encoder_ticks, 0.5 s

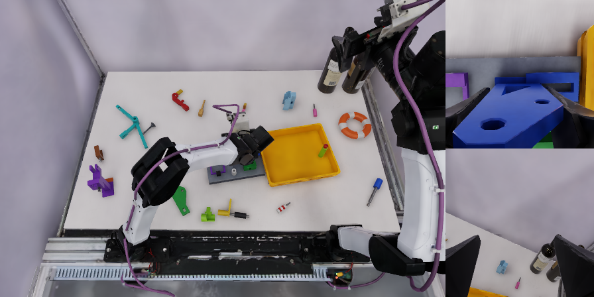R joints 2 71 109 -33 -16 -13, 327 -245 566, 94 34 8, 30 -92 26, 84. L joints -54 119 83 -30 -38 -56, 332 -19 55, 68 9 -72, 16 -99 3, 57. Camera -170 12 970, 49 3 -87, 1 -100 -3
2075,2854,3286,1675,1863,1897,84,1429,3403,2994,1710,1618,1416,57

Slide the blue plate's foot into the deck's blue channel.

2075,2854,3286,1675,1863,1897,84,1416,3417,2995,1723,1573,1413,65
